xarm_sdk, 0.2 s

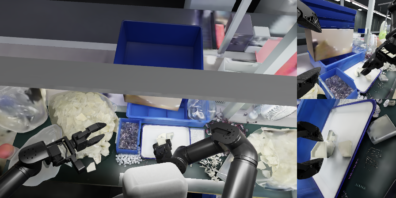R 388 -57 60, 56 0 -83, -35 91 -23, 46. L 375 225 279, 58 -74 -32, -25 22 -94, 92. Camera 72 14 1265, 44 2 -90, 7 -100 1
right.set_servo_cartesian([388.4, -56.9, 60.4, -164.1, 30.9, -150.6])
right.set_gripper_position(420)
left.set_servo_cartesian([374.7, 224.6, 279.4, -108.9, -3.4, -140.7])
left.set_gripper_position(850)

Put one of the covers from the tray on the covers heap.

right.set_servo_cartesian([393.6, -71.9, 63.9, -163.4, 29.9, -151.3])
right.set_gripper_position(312)
left.set_servo_cartesian([374.9, 224.6, 279.7, -109.0, -3.4, -140.7])
